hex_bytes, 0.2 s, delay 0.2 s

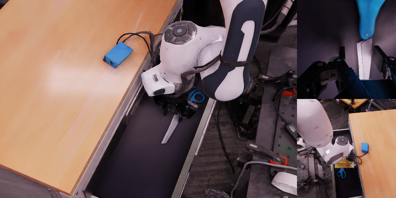R 74 901 556, 0 100 0, 88 0 -47, 40. Camera 713, 0 83 56, 100 0 0

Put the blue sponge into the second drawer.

8087FD7FD800800800864
